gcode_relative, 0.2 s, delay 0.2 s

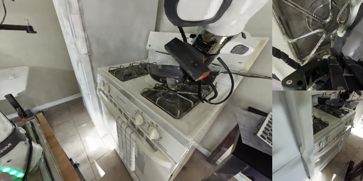R 567 -326 110, 42 25 -87, 34 85 40, 9. Camera 139 -407 284, 66 53 -53, 65 -76 4

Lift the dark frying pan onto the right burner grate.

G91 G1 X-7.0 Y-13.2 Z-8.2 A0.0 B0.1 C-0.3 S0.1
